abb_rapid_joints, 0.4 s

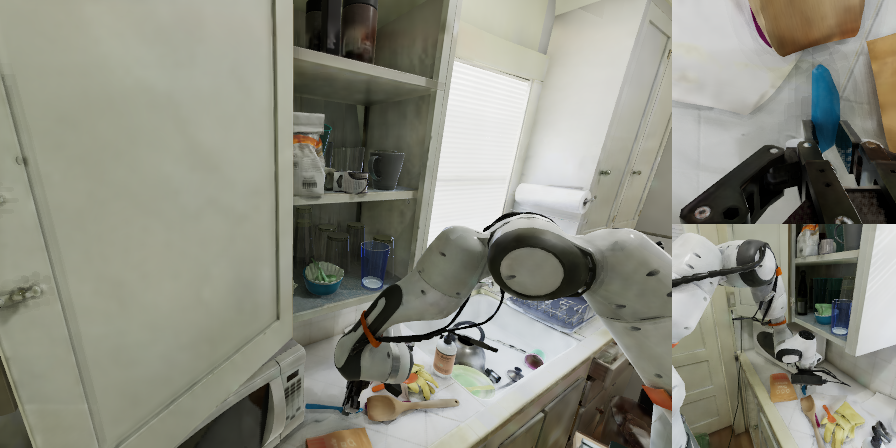R joints 9 39 -1 -120 49 169 -77, 594 59 216, 20 15 -97, -61 79 -1, 22. Camera 225 563 943, 64 -72 -26, -74 -67 5
MoveAbsJ [9.4,39.1,-0.7,-119.6,48.7,169.2,-76.9], vmax, fine, tool0;
g_MoveTo 21.9;

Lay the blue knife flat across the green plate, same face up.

MoveAbsJ [10.0,15.6,-8.3,-140.3,43.6,163.8,-77.7], vmax, fine, tool0;
g_MoveTo 0.1;
